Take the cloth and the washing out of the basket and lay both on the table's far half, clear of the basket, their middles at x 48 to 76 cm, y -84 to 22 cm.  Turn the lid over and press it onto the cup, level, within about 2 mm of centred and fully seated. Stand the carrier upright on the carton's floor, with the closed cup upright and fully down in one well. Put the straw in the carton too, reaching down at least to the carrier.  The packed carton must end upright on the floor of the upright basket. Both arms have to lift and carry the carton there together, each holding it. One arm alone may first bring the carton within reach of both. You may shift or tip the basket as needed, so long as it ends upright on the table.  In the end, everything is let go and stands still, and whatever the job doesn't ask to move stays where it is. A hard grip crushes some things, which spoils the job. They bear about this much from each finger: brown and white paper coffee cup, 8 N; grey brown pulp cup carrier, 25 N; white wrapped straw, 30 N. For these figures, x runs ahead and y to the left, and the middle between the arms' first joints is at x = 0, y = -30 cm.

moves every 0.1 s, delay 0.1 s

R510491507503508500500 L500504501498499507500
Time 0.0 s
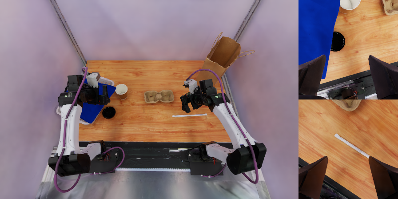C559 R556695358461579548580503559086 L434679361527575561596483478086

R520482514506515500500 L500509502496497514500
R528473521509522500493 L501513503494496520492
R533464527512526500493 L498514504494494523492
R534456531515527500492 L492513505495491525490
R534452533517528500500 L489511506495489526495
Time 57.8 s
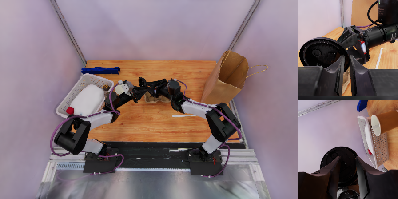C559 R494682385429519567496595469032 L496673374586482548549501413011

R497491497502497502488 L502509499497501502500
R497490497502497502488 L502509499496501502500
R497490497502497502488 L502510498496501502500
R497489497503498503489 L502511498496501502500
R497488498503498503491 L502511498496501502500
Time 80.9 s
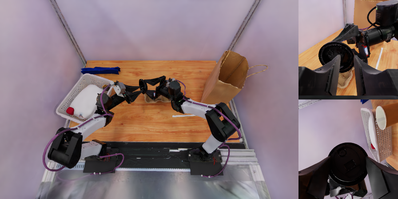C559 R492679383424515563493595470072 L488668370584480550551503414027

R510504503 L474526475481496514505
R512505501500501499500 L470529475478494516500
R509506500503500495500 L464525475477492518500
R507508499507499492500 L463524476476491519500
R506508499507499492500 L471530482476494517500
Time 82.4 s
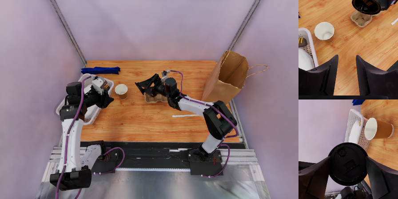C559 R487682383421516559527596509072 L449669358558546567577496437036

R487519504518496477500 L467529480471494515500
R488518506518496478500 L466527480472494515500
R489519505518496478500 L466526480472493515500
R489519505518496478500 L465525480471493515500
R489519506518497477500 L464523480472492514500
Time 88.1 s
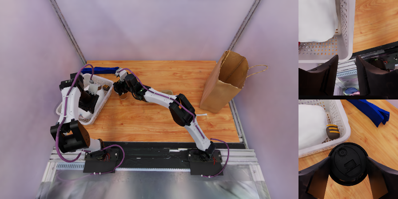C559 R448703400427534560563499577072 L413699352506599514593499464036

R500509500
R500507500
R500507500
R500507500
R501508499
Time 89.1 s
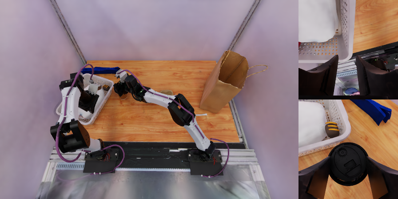C559 R448706400428534560563499577072 L412699352506599514593500464036

R500498500
R500498500
R500498500
R500498500
R500498500
R500498500
R500498500
R500498500
R500498500
hold
R500498500
R500498500
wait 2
R500500500
R500503501
R500505501
R500507501
R500509501
R500512500
R503523498497500497500
R505531497495500495500
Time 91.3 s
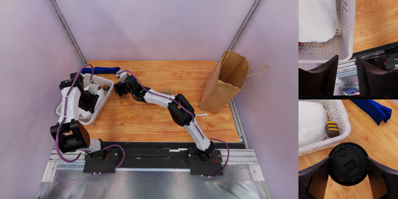C559 R448707400427534560563499577072 L412699352506599514593500464036

R505532497495500495500
R506536495494500493500
R508539494493500492500
R509543494493500491500
R510546493492500490500
R511548492491500490500
R512551491491500489500
R512554491490500488500
R513556490490500488500
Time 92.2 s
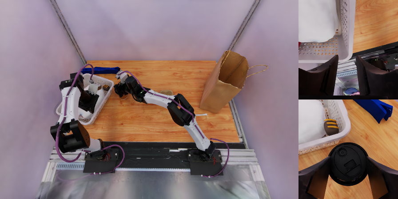C559 R449709400428535560563499577072 L412699352506599514593500464036

R513556490489500487500
R513554490489500488500
R513554490490500487500
R513554490490500487500
R513554490490500488500
R513554489489500488500
R513554489489500488500
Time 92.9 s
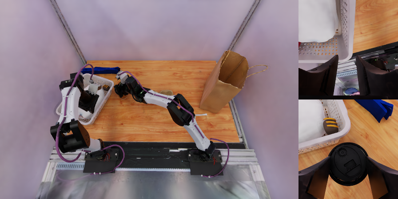C559 R449709400428535560564499577072 L413699352506599514593500464036

R513553490489500488500
R514552489490500487500
R514550489490500487500
R514550489489500487500
R514550489489500487500
R511535492492500491500
R507521494495500494500
R504507497497500497500
R502495499499500499500
R504477497499500500500
R507460494500500500500
R512442491
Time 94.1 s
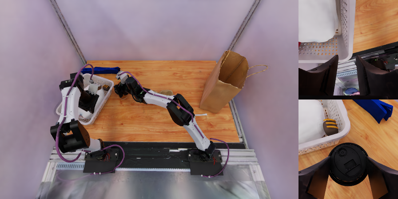C559 R448710400428534560564499577072 L413699352506599514593500464036

R516426488
R512426491502500503500
R506427496505500506500
R512420497507500509500
R509426499507500509500
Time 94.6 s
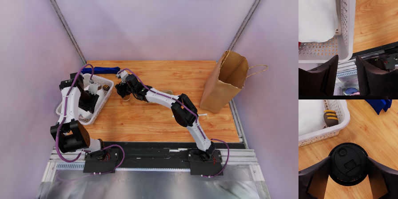C559 R453706396431544558564498577072 L413699352506599514593500464036

R507429500508500510500
R515423497508499510500
R527432494507499509500
R541438491506499508500
R548438494507500509500
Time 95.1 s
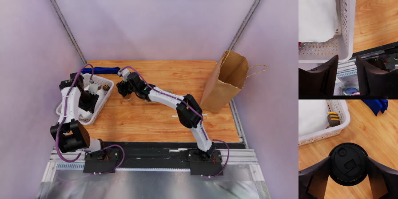C559 R458699393431544557563499578072 L413699352506599514593500464036

R535440500509500510500
R532442501510500510500
R532446499511499510500
R540451495510499509500
R533447500511499510500
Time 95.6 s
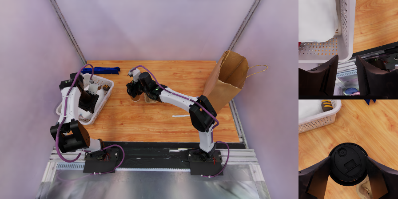C559 R474697389432547556564501577072 L413699352506599514593500464036

R532443502512501511500
R532445500513501511500
R539453495511502510500
R532454498511502509500
R533453500512504509500
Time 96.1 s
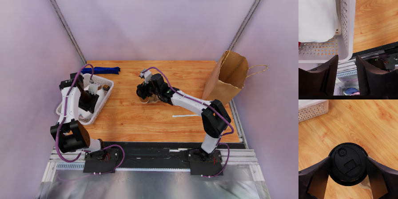C559 R489695386433546558566501575072 L413699352506599514593500464036

R533456500512505509500
R541463496511506508500
R531461501511505508500
R531460502512506508500
R531462501512508508500
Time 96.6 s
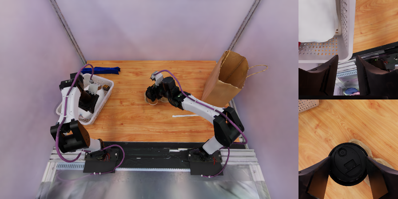C559 R503694382437545563571501570072 L413699352506599514593500464036

R541470497511510507500
R533467500511509507500
R534466503512510507500
R535468503512511507500
R541474500511513506500
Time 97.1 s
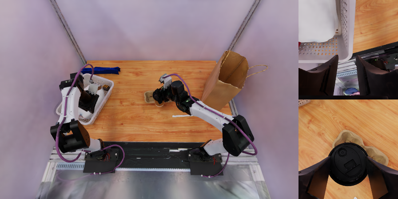C559 R514695379441544568576500565072 L413699352506599514593500464036

R536472501511512506500
R530469503511511507500
R526470504510510507500
R525473504510509506500
R522473505510509506500
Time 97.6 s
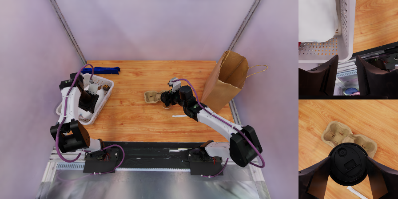C559 R527696376449543574582499557072 L413699352506599514593500464036

R518473505510507506500
R515473506509507506500
R514472506509506506500
R513471506509506506500
R513473505509506505500
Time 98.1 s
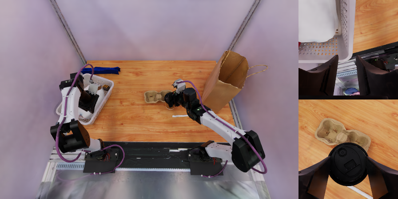C559 R533697375454542578586499551072 L413699352506599514593500464036

R513474505509506505500
R510475505508505504500
R508475506508504504500
R506474507508503505500
R505475506508503505500
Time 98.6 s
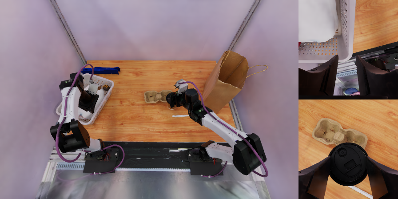C559 R535697374456541580587499549072 L413699352506599514593500464036

R505475506508503505500
R503475505508502505500
R503476506508502504500
R501481506506502503500
R500489505504501502500
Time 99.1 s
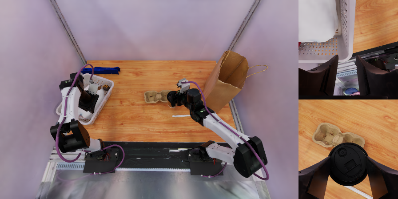C559 R537693375456537582588499547072 L413699352506599514593500464036

R499494503
R499495503
R499497502
R500498501
hold
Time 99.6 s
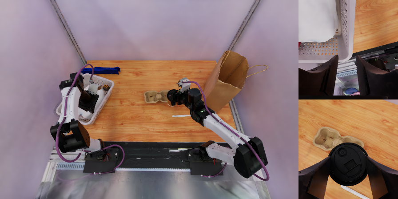C559 R537691376456534583588499547072 L413699352506599514593500464036

hold
hold
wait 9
R493503513
R487505527
R488505526
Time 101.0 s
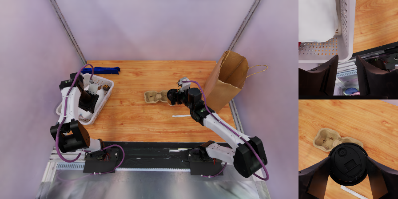C559 R536691377456534583588499547072 L413699352506599514593500464036

R486503530
R485498532503500501500
R486494528504499502500
R486500527504499502500
R489506522503499501500
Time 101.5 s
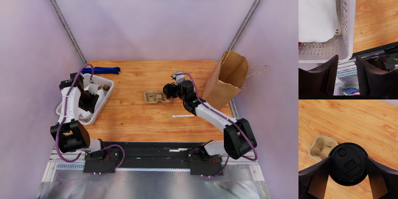C559 R531694388457537583589499546072 L413699352506599514593500464036

R490513518503499501500
R492519513
R495524506503499501500
R497528502503499501500
R499531497
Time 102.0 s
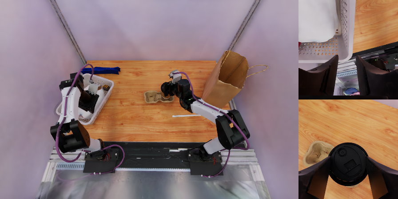C559 R528699395457534584589499546072 L413699352506599514593500464036

R500530495
R500523496
R500519496
R504516489
R507515483
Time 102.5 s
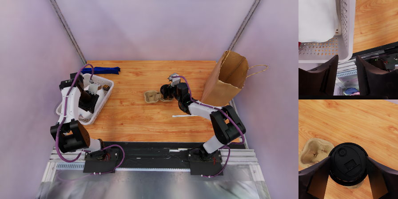C559 R528706396457533584589499546072 L413699352506599514593500464036

R508512479
R507505483
R507503483
R506503484
R507504483
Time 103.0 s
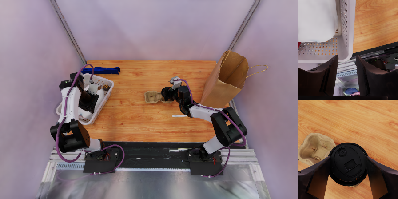C559 R530708392457533584589499546072 L413699352506599514593500464036

R507504483
R507504483
R506505484
R505506486
R504507488
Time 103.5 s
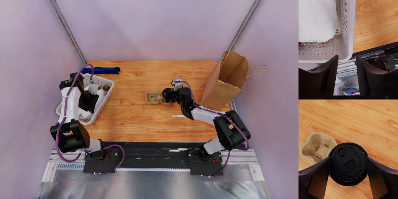C559 R531707389457532584589499546072 L413699352506599514593500464036

R504509489
R503509490
R503509490
R502507492
R501504495
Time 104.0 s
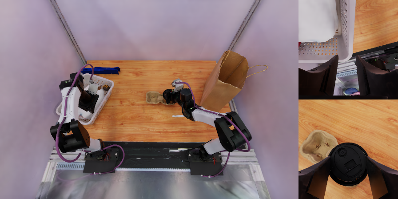C559 R532708387457533584589499546072 L413699352506599514593500464036

R500501497
hold
hold
hold
hold
R499501500499500500515
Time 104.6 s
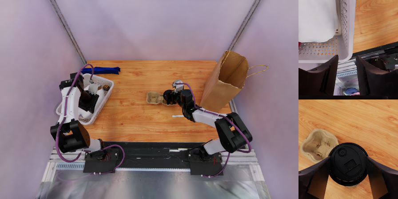C559 R533709387457533584589499546072 L413699352506599514593500464036

R499501500499500500515
R499501500499500500513
hold
hold
hold
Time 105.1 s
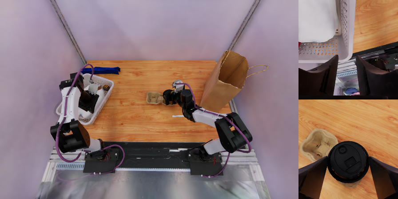C559 R533709387457534584589499546086 L413699352506599514593500464036

hold
R499486501500499500500
R499471502500498499500
R494469504498494496495
R490469507497489494495
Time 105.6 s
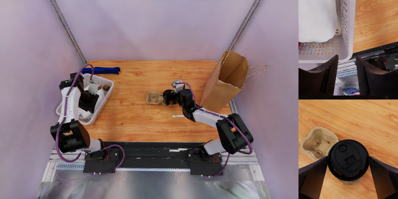C559 R533707386457536583588499547086 L413699352506599514593500464036

R486483509494484490490
R487499507490481486493
R485509506488479484489
R484515505487477483493
R484515503487476483489
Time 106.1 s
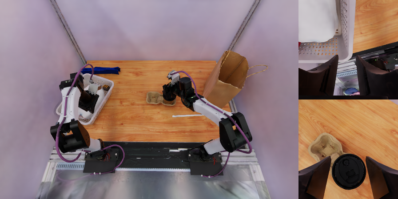C559 R528698390449543574580493559074 L413699352506599514593500464036

R485512504487476483493
R485511503488476483489
R486511502487475483494
R487512500487475483489
R487513499486475483493
